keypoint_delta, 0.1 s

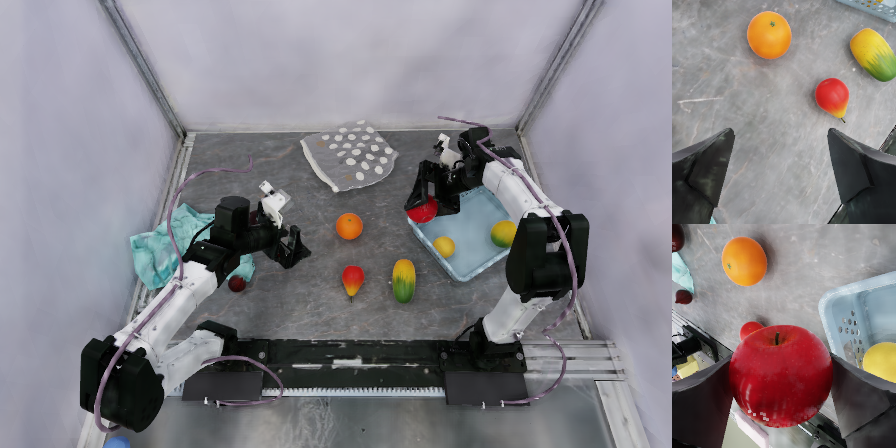R 193 790 501, -60 77 22, 79 60 7, 76. L -120 785 406, 70 52 49, 66 -22 -71, 88. Camera 950, -2 87 50, 100 3 0

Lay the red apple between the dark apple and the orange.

R474495494493482498471487501 L518508516517465475540456507
